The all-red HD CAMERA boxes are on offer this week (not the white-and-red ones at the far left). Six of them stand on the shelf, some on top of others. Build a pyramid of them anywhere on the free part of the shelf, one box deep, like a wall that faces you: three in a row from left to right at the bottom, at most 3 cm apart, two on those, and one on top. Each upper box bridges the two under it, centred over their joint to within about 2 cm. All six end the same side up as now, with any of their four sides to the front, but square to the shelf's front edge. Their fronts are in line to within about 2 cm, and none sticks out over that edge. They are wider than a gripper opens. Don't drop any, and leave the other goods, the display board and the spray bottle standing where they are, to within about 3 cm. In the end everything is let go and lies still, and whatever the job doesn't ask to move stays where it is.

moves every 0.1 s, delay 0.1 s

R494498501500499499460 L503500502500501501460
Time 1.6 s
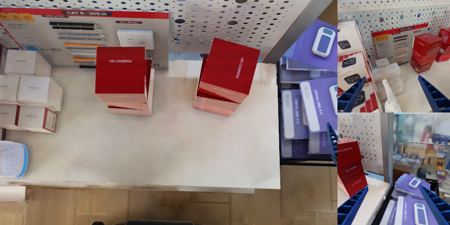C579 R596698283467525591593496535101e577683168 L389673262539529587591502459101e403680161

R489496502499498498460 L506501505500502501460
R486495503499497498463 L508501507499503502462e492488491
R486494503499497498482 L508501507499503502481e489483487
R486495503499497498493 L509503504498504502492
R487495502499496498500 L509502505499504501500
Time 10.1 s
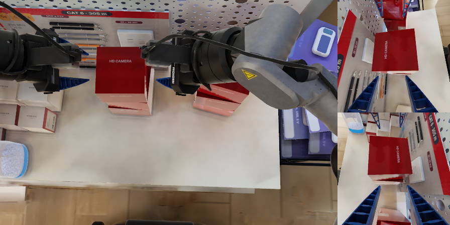C579 R487682306442580516503482598051e576641254 L448682306565574516503518402051e378639236

R495500501500499499500e498490503
R498500502 L501500501500501500500
R497500501500499499500
R496501500 L502500500
R496500500 L501500500e501492502
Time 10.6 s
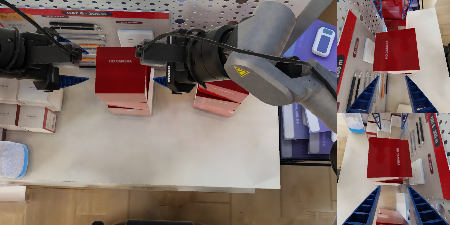C579 R485682307442580515501482598051e575639256 L448682306565575515502518402051e379637237

R496500501 L502500501e501491502
R496500501 L500500502500501501500
R496501501500499500500e497493502
R496501500e497493502
R498500502 L501501500
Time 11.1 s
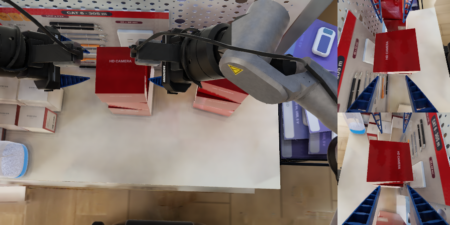C579 R483683307442580514500483598051e573638256 L449682307565575515502518402051e379635238

R498500501
hold
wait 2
R498506500 L500506500
R497511500 L500512500
R497516498499499499500 L500516499
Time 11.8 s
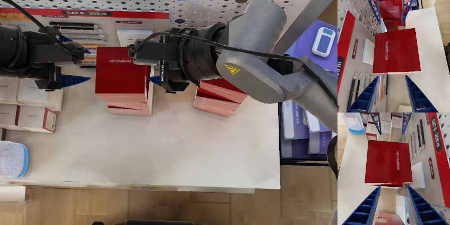C579 R482684307442580515500482598051e572638257 L449683307565575514501518402051e379636238

R498511498 L500511499
R499511499 L500511499
R500513500 L500513500
R501515499 L500516499
R501514499 L500514499
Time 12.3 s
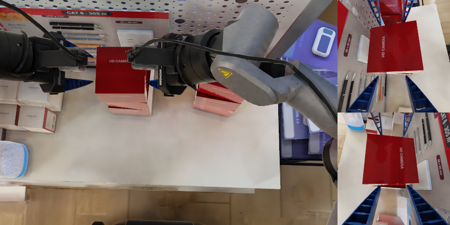C579 R481690307443581514499483598051e572640257 L449689307565575514501518402051e379638238

R500512500 L499513499
R496507499 L503507499
R493502499 L507503500
R492500499 L509500500
R494499500 L507499500
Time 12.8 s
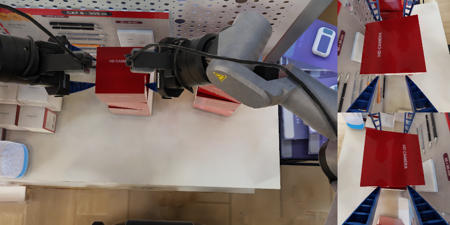C579 R480693307443581513499483599051e571642257 L451693306564575514501517402051e380640238

R495498499 L505498500
R493497498 L507497499
R492496498 L509496499
R492496498 L509496498
R492494498 L509494498
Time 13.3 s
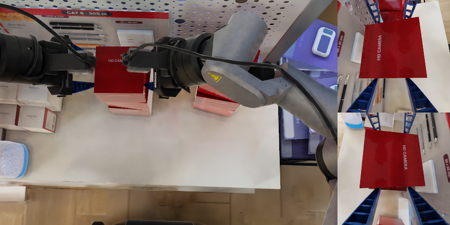C579 R479693307444582514500483599051e569642257 L451693306563576515502517402051e380640238

R492492497 L508492498
R492487497 L508488498
R492484497 L508484498
R492484497500499503500 L509483498501502499500
R493486496500499503500 L509485497
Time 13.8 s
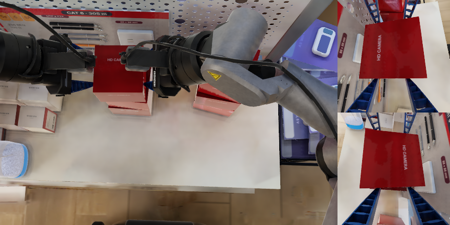C579 R479691307445582514500483599051e569641258 L451691306563577514502517401051e380639238

R493489496501499503500 L509490497
R492492497 L509493498
R492494498 L509494498
R492494498 L509494498
R492494498 L509494498
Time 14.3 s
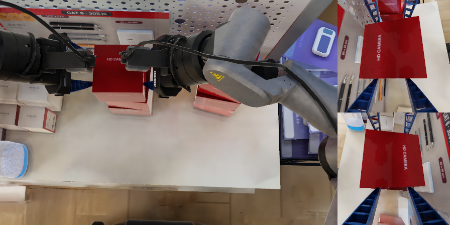C579 R479689306444582514500483599051e570640257 L451689306562577514501518402051e380637238

R492494498 L509494498
R492494498 L509494499
R492494498 L509494499
R493493492500499504500 L509493493500501499500
R493493487500499506500 L510493487500500501500
R493493484500499507500 L510493484501501502500
R493493488500499506500 L509494489501501501500
R494494488500499506500 L509496489500501501500
R494494485501499507500 L509497486500501502500
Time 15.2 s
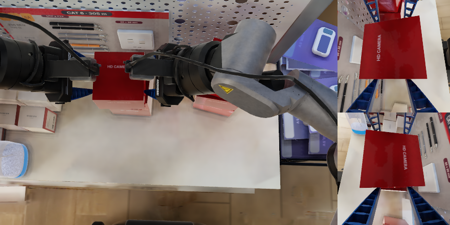C579 R480689301440579513500483599051e575642255 L452688301558580514501517401051e378635236

R494495483500499507500 L510497484501501502500
R494496483500499507500 L510497484501501502500
R494496483500499507500 L510497484501501502500
R495496483501499507500 L510497484501501502500
R495495484501499507500 L510496485501501502500
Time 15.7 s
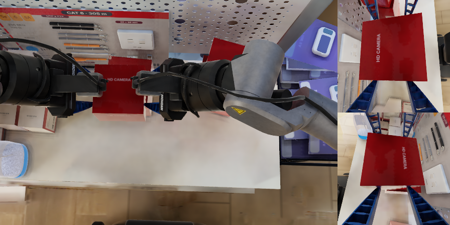C579 R480689294434574513501483599051e581645251 L452689294551585515500517401051e376631234

R495495484500499507500 L510497485501501502500
R494495489500499505500 L510497490
R495495489500499505500 L510497490500502500500
R495495486500499507500 L510497487500501501500
R495496483500499507500e509512488 L510497484501501502500
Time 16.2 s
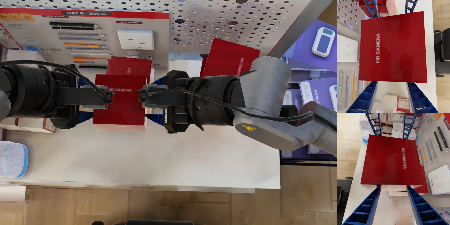C579 R480690289430570513502483599051e585647247 L453689289546587515500517401051e376629233

R495496483501499507500e508512488 L510497484501501502500
R495495483500499507500 L510497484501501502500
R495495483500499507500 L510498484501501502500
R495495483500499507500 L510498484500502502500
R495496483501498507500 L510498484500502502500
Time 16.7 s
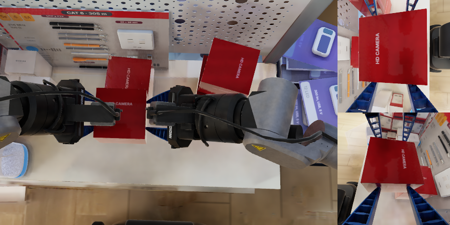C579 R481691281424564513502483599051e591651240 L453690281538591516499517401051e375627233

R496495489501499505500 L510497490
R496498492500499504500 L511500492
R495501492500499504500 L510503493501501499500
R495506493500500504500 L510508494
R495509495500500503500 L510511496
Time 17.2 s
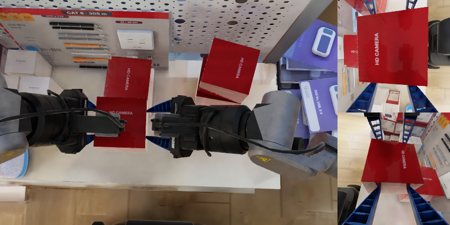C579 R481692277421560512502483598051e593653236 L453691277534593516498517402051e376626233

R496510496 L510513496500501497500
R495510497 L510513496
R495510497 L510512497
R495510497 L510512497
R495511497e496514494 L510513497
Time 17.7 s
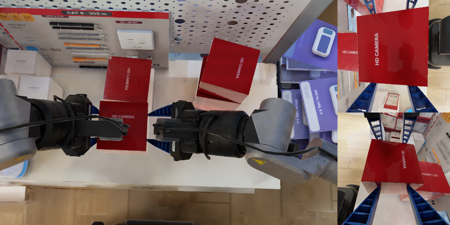C579 R481700276421560513503483598051e593657233 L453699276533593516498518402051e376630233

R494510497e496514494 L509512496
R494510497500499503500 L510512496
R495510497 L510512497
R495511497 L510513496
R495510497 L510512497
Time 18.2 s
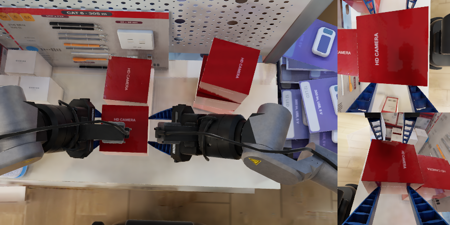C579 R481707275420559512502482598051e592662231 L453706276533593516498518402051e376633233

R495510497 L510512497
R494511498 L510512498500501498500
R494511498 L510513498
R494510497 L510512497
R494510497 L510512497500501497500
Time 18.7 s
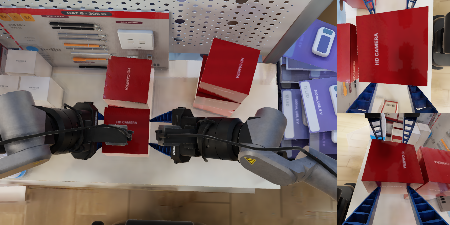C579 R481715275420559512502482598051e591665229 L453714276532593516498518402051e376638234

R494510497 L510512497500501497500
R494510497 L510512497500501497500
R494510497 L510512497500501497500
R495510497 L510512497500501497500
R495510497 L510512497500501497500e503515498
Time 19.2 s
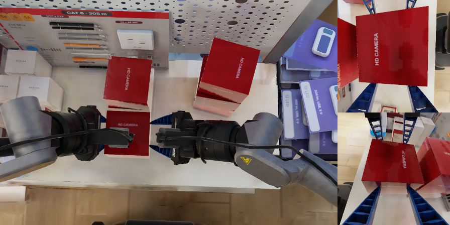C579 R481721275420559512502482598051e590668228 L453720275532593516498518402051e377641233

R494509498e494511494 L510511497500501497500e503515498
R494507498499500503500e494511494 L509509497
R494505498499500503500 L510506498
R495504498 L510506498
R494504498 L510506498
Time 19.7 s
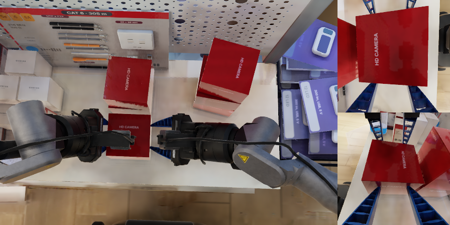C579 R481728274420558512502483598051e588672225 L454727275532593516497518402051e378647233

R494504498 L510505498
R494503498 L510504498
R495502498 L510503498
R495502498 L510503498
R494501499 L510503498
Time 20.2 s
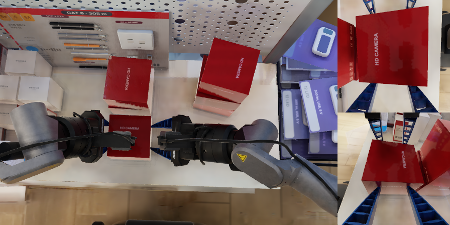C579 R481732274420558512502483598051e587673225 L454731275532593516497518402051e378649232

R494501498 L510502498
R494500498 L510501498
R495500498 L510501498
R495500499 L510501499
R494500499 L510501499
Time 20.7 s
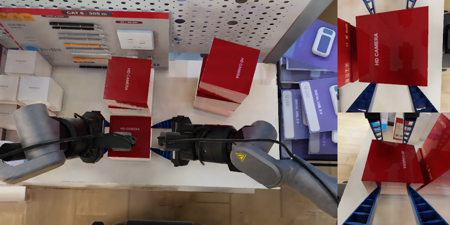C579 R481734274419558512502483599051e586674224 L454733275532593516497518402051e378650232

R494500498 L510501498
R494500498 L510501498
R495498498 L510500498
R495498498 L510500499
R494499499 L510501499
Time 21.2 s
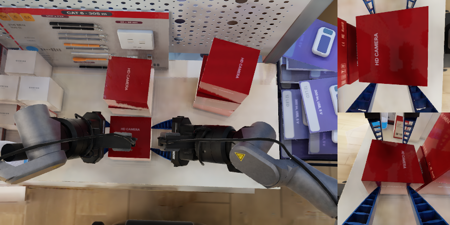C579 R481736274420558512502483599051e586675224 L454734275532593516497518402051e379651232

R494500499 L510501498
R495500498 L510501498
R495499498 L511499498500501497500
R495499498 L511498498500501497500
R496499498 L511498498500501497500
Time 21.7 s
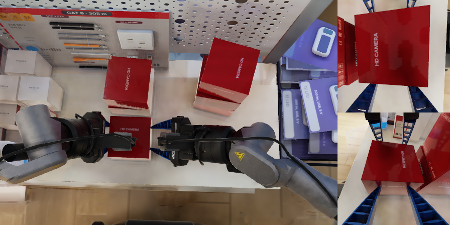C579 R481736274419558512502483598051e585675224 L453736275532593516497518402051e379651232

R496498498 L511498498500501497500
R496498498 L511498498500501497500
R496498498 L511498497500501497500
R496498498 L511497497500501497500
R496498498 L511497497500501497500
R501500498 L505499498500501497500
R506502499 L500500498500501497500
R506502500 L499500499
R507500500 L495498500
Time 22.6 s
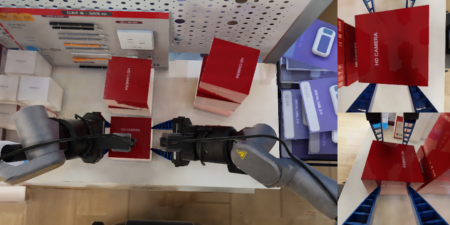C579 R481736274418557512502483598051e586675223 L454736275534593516497518402051e378651231

R508498500 L493497500
R507492500 L494491500
R504486500 L498485499
R503471502 L498470502
R504458503501500499500 L497457505501500499500
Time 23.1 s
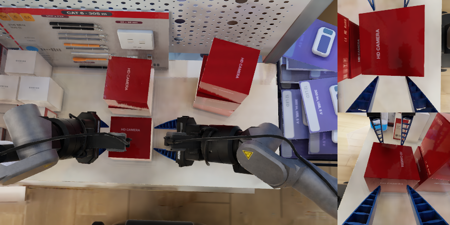C579 R484732274418557511503484599051e588673224 L451731274534593515497517402051e376647230

R503454514504501494500 L498453516503501495500
R501456522505502490500 L499456525504503492500e493483493
R498455527506503489500e493482528 L498458531504503490500e495489493
R498456528506503488500e487484530 L498460530504502490500
R496469523505502491500 L498475525503501492500
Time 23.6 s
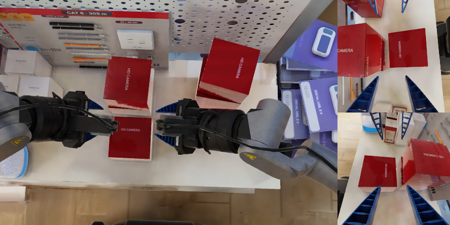C579 R485712282429568518505480598051e590663233 L451710283546587517494522403051e373638228

R496483518504502494500 L499488519502501494500
R499493513502502494500 L500494515502501495500
R499494513502502494500 L500494514502501495500
R498494512502501495500 L500495512501501495500
R498495511502501495500 L500496512501501495500
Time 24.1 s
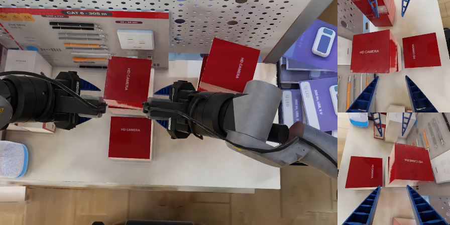C579 R485704291438575524506474596051e585658242 L451704292555581518493527404051e374638228

R499497512502502495500 L500498513501501495500
R499497513502503495500 L499498513501501495500
R499497512501502495500 L500498512501501495500
R499497510501502495500 L500498511501501496500
R499498509501502495500 L500499510501501496500
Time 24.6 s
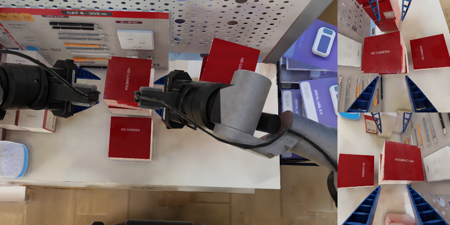C579 R485703296446579528508471595051e579656247 L451702299562576519492529405051e375642230

R499498508501501496500 L500498510501501496500
R499498507501501497500 L500499507500501497500
R500499506501501497500 L500499506500501498500
R500500506501501497500 L501498507501501497500
R500500506 L501498507501500497500e503509501
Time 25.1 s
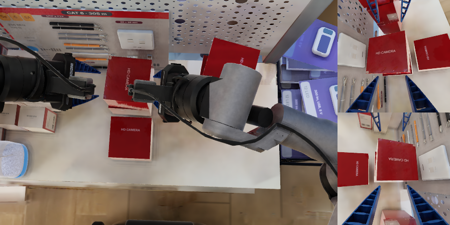C579 R484702300452582531508469595051e576654251 L451702302566573518491531405051e377645232

R500501505501501498500 L500499506501500498500
R500501505501501497500 L499500505501501498500
R499500504 L499500505
R499499504500501498500 L500500505500500498500
R500500504e497491505 L501499505
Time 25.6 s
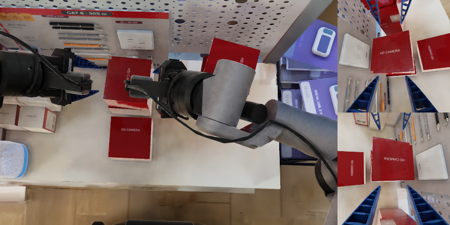C579 R484702302455583532508468594051e573653252 L450702305569571518491532406051e378648233

R500500504500501498500e498490505 L500499504500500498500
R502500505 L501498504
R501500504501501498500 L500499505501501498500
R500501503 L501498505
R500501503501501498500 L500499504500500498500
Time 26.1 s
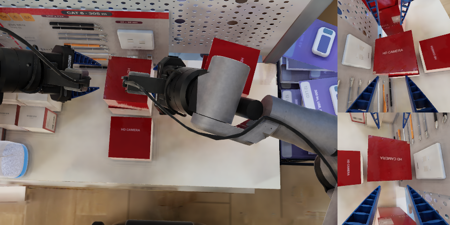C579 R484702304458584534509467594051e572650254 L450703307571569517491533406051e379649234

R500500504e497491504 L501498504
R499500503500500498500e497490505 L500499505501500498500
R502499505 L501498505
R502500503 L500499502
hold
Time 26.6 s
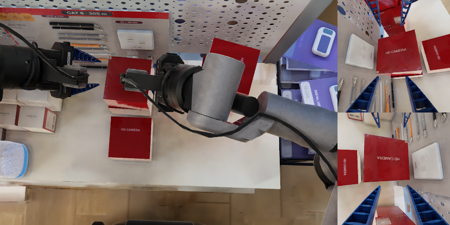C579 R484702306460585534509466594051e570647256 L451703309572567518491534407051e380650235

hold
hold
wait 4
R499506499 L500506500
R498512499 L501512500
R498516499500501499500 L501516500
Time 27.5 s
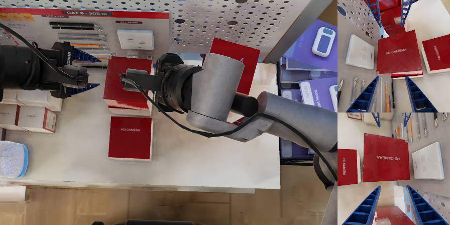C579 R484703306460585534508466594051e570648255 L451703309573566518491535407051e381651235

R498516500 L501517499
R498512499 L501514499
R500512499 L500514499
R500513500 L499515500
R500515500 L499517500
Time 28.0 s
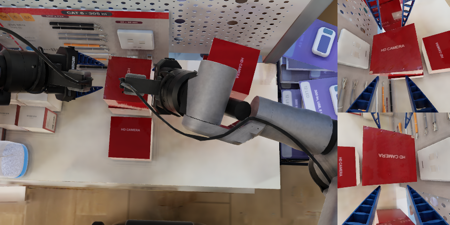C579 R483710306461585535509466594051e569651255 L451710309573566518491535407051e382654235

R500514500 L500516500
R500512499 L500514499
R496506499 L504508499
R492502500 L507503499
R491499500 L509501498
